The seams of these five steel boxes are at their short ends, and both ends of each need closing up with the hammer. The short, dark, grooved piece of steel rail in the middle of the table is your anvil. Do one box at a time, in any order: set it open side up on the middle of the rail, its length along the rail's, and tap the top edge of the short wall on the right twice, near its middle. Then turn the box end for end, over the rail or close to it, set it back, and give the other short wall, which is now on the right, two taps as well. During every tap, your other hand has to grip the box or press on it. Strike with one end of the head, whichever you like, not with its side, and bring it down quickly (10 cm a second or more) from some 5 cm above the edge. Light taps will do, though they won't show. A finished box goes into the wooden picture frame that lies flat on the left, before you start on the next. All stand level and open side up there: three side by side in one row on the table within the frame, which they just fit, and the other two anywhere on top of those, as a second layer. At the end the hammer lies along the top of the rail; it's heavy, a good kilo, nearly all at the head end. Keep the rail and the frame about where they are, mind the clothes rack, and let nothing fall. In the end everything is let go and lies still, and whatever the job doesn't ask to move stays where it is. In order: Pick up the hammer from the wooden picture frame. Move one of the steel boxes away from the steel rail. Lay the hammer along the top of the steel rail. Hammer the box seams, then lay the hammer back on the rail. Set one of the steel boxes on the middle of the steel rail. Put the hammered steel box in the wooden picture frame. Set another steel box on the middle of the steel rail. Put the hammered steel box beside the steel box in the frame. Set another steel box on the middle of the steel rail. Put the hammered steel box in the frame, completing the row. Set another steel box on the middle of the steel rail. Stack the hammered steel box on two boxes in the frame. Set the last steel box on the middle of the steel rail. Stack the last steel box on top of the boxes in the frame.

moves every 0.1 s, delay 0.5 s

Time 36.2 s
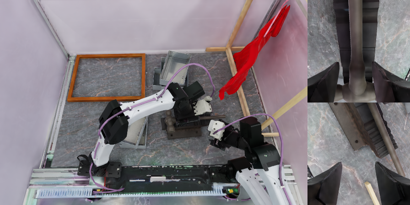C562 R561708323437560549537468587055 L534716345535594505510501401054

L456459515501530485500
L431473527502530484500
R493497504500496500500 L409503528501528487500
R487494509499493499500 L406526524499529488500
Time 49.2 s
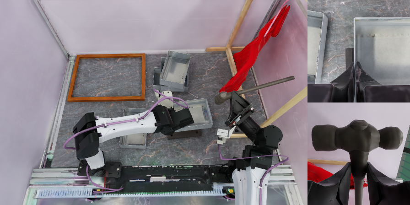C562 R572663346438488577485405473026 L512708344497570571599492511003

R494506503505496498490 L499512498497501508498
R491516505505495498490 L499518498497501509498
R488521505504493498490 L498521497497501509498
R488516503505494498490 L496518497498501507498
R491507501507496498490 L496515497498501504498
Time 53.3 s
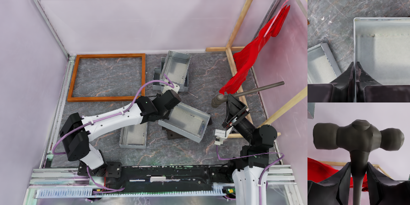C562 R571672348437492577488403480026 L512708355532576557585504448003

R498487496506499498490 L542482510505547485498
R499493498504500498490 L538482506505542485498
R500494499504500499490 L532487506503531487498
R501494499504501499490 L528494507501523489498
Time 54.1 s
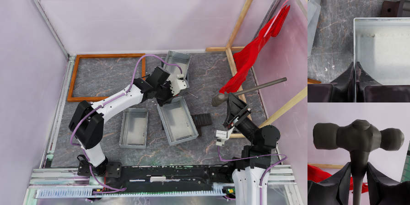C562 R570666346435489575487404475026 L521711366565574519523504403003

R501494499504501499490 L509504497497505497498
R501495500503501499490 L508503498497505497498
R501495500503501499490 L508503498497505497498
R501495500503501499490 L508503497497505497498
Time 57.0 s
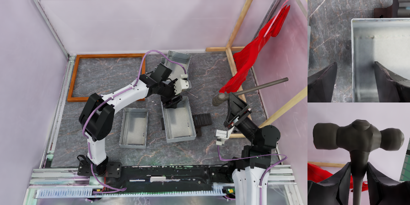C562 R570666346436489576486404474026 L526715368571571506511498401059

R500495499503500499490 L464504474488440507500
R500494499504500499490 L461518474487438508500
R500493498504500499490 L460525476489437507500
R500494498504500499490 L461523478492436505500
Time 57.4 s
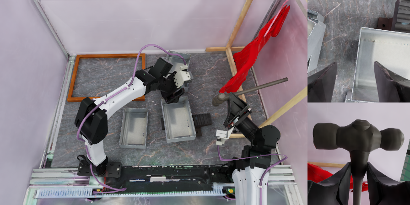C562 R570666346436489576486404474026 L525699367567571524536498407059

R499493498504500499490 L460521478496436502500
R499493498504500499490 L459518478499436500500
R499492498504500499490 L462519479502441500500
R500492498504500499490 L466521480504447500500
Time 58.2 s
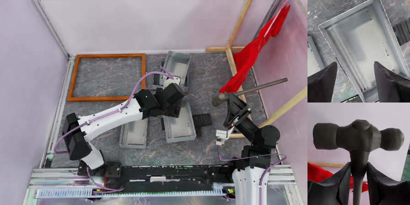C562 R570667347436489576486404475026 L517696346526577559596484478059

R499492498504500499490 L479545507501491519500
R500492498504500499490 L479534507502493517500
R500492498504500499490 L479524507504494515500
R500492498504500499490 L478520507504495513500
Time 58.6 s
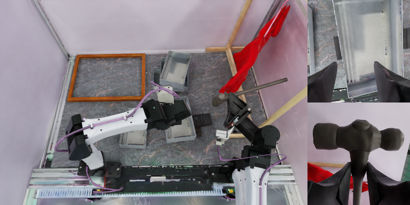C562 R570667347436489576486404475026 L516702339511578562598483505059

R499492498504500499490 L478518507504495513500
R499492498504500499490 L478517506504496513500
R499492498504500499490 L479516507504496513500
R500492498504500499490 L479516507504496513500
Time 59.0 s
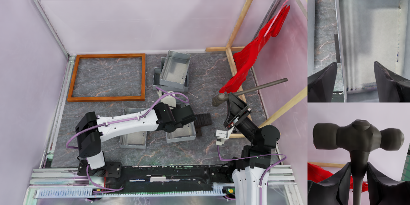C562 R570667347436489576486404475026 L516710339503580560599489509059

R500492498504500499490 L481515506504496512500
R500492498504500499490 L485510505504497509500
R499492498504500499490 L491503504503498505500
R499492498504500499490 L496498503
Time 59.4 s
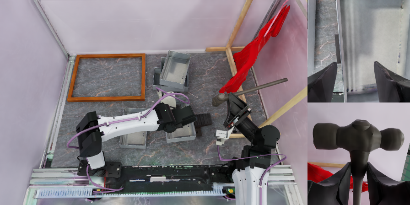C562 R570667347436489576486404475026 L515711339501580560599491510059

R499492498504500499490 L500497502
R500492498504500499490 L501498501
R500492498504500499490 L502498500
R500492498504500499490 L502498500
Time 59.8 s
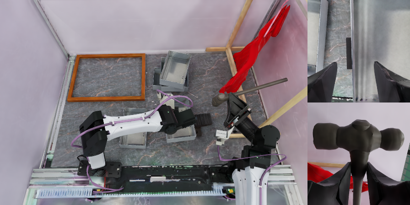C562 R570667347436489576486404475026 L511715340492578562599500513059

R499492498504500499490 L502498500
R499492498504500499490 L502499500
R499492498504500499490 L502499499
R500492498504500499490 L502499499
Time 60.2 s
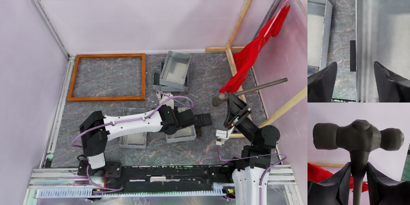C562 R570667347436489576486404475026 L510715341491577563599501513059

R500493498504500499490 L502499500
R500492498504500499490 L502499500
R499492498504500499490 L502499500
R499493498504500499490 L502499499
R499492498504500499490 L502499499
R500492498504500499490 L502499499
R500493499504500499490 L502499500
R500493498504500499490 L503499500500500499460
R499492498504500499490 L504499500500500498460
R499492498504500499490 L504499500500500498460
R499493498504500499490 L504499500500500499479
R500493498504500499490 L503499500500501499484
R500492498504500499490
R500493499504500499490 L509486499499507500500
R499493498504500499490 L517472498498513499500
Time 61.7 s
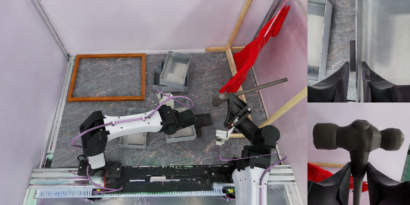C562 R570667347436489576486404475026 L510715341491577563599501513016

R499492498504500499490 L526462505499532498498
R499492498504500499490 L532458514501547495498
R500493499504500499490 L528466521503556495498
R500493498504500499490 L524468527506558493498
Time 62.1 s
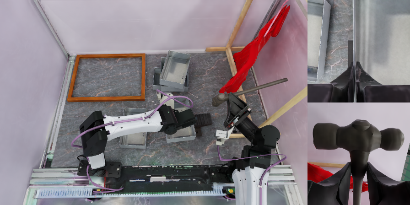C562 R570667347436489576486404475026 L511714341492577563599500513003

R500492498504500499490 L524474530508558492498
R499492498504500499490 L529479527508559492498
R499493498504500499490 L536483524508560491498
R499492498504500499490 L540483522508560489498
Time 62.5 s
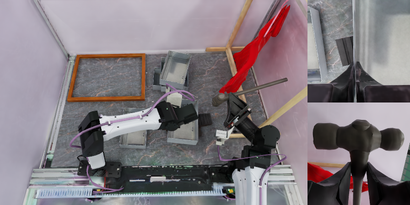C562 R570667347436489576486404475026 L518707342516581556596501472003

R500492498504500499490 L544488521509557488498
R500493499504500499490 L547491522509554488498
R500493498504500499490 L545492517508547487498
R499492498504500499490 L540491513507540487498
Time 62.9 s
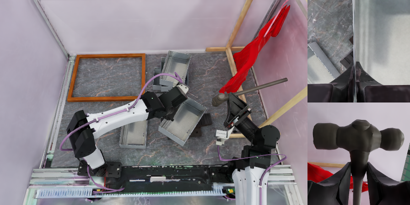C562 R570667347436489576486404475026 L519705350541582541571500429003

R499492498504500499490 L533488510506531486498
R499493498504500499490 L529485509505524486498
R500492498504500499490 L524484510504515487498
R500492498504500499490 L521483511503509488498
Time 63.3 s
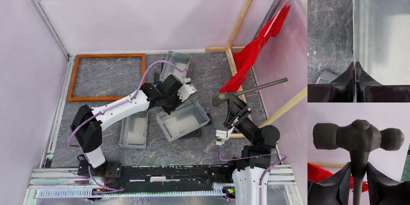C562 R570667347436489576486404475026 L526709355555581520533501406003

R500493499504500499490 L518482509503505489498
R499492498504500499490 L516482507502504489498
R499492498504500499490 L515482506502504489498
R500492498504500499490 L515482506501503489498
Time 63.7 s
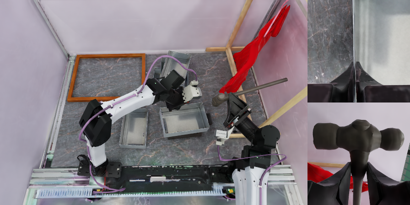C562 R570667347436489576486404475026 L530711356560580510515502401003

R500493498504500499490 L515482506501503489498
R500492498504500499490 L514483506501503490498
R499492498504500499490 L512486504501502492498
R499493498504500499490 L508491501500502495498
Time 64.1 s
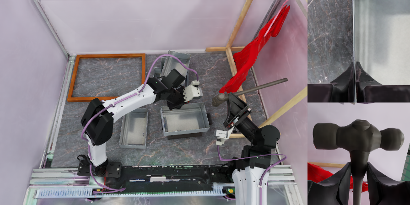C562 R570667347436489576486404475026 L531711357560579510513502401003

R499492498504500499490 L504497498
R500492498504500499490
R500493499504500499490 L499502499
R500493498504500499490 L498502500
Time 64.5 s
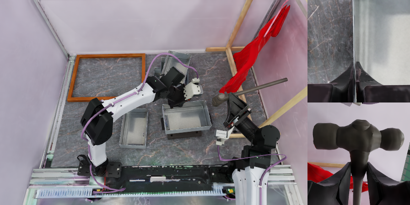C562 R570667347436489576486404475026 L534707359567574510511503401003

R499492498504500499490 L498502500
R499492498504500499490 L498502500
R499493498504500499490 L498502500
R500492498504500499490 L499502500
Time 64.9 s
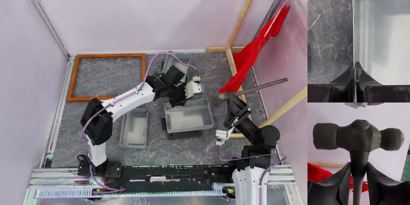C562 R570667347436489576486404475026 L535706359568573508510502401003

R500492498504500499490 L499502500
R500493499504500499490 L499502500
R499493498504500499490 L499502500
R499492497504500499490 L499502500
R500492498504500499490 L499502500
R500493499504500499490
R500493499504500499490
R499492497504500499490
R499492497504500499490
R498498500504499499490 L498511500498499504498
R497505504504498499490 L496521501495499507498
R496512505505497499490 L496527501494499508498
R494519506506497499490 L495530500494499508498
R496525507503497499490 L495522499497499505498
R497527507 L495514500
R500519505 L496511500
R500510502503500500490 L496512500
R501529504494501501490 L496512500
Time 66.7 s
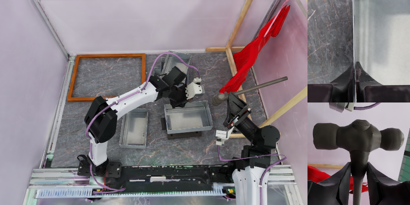C562 R569666346434486574486406470026 L535714359563577504510498401003

R502550507485501503490 L496512500
R502572508476501504490 L496512500
R503590508467501506490 L496512500
R502599504462501507490 L496512500
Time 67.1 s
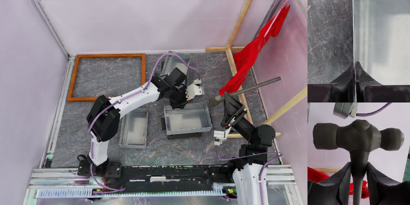C562 R568672349432489573487404473026 L535715359563578504510497401003

R501600498461501507490 L496512500
R501538499488501502490 L496512499
R499476500514500497490 L496512499
R498442495528499495490 L496512499
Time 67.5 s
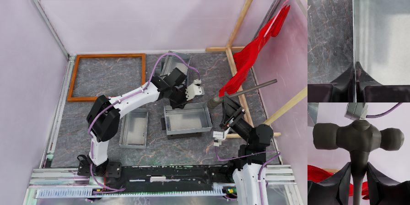C562 R568681350432496573489402485026 L535715359563577504510497401003

R496413491541498492490 L496512499
R495419489537498493490 L496512500
R494434489530497494490 L496512500
R495480493511497498490 L496511500
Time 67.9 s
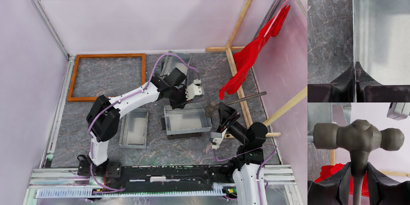C562 R569694350434507575492400503026 L535715359564577504510497401003

R497525500492498501490 L496512499
R498559503478498504490 L496511499
R499581505468499506490 L496511500
R499596501463499507490 L496511500499499503498
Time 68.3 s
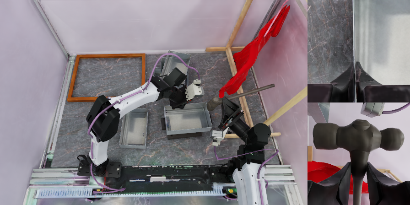C562 R570677350434492575488403478026 L535715359564577504510497401003

R498604497460499507490 L496511499499499503498
R499541497486499502490 L496511499499499503498
R499474499514499497490 L496511500499499503498
R500446496522500496490 L497497498499498502498
